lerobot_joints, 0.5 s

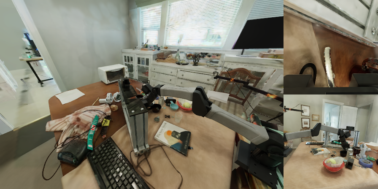R joints 8 169 158 -49 -4 -77, 644 64 21, 49 15 -86, 87 -9 48, 20. Camera 207 509 516, 64 -58 -51, -67 -74 -1
{"j1.pos": 8.4, "j2.pos": 168.5, "j3.pos": 157.7, "j4.pos": -48.9, "j5.pos": -4.2, "j6.pos": -77.3, "grip.pos": 27}

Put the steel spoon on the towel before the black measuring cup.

{"j1.pos": 8.0, "j2.pos": 170.1, "j3.pos": 156.7, "j4.pos": -43.4, "j5.pos": -3.9, "j6.pos": -77.7, "grip.pos": 27}
